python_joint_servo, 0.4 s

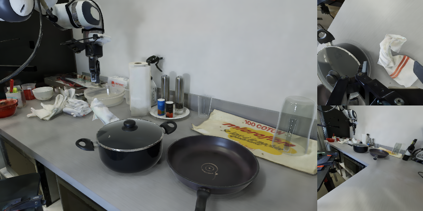R joints 40 36 15 -72 -17 87 72, 443 466 248, -10 -33 -94, 27 90 -34, 79. Camera 329 -525 499, 36 86 -35, 92 -39 0
arm.servo_j([0.690, 0.628, 0.262, -1.254, -0.292, 1.526, 1.252])
arm.gripper.move(0.079)

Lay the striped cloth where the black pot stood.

finish()
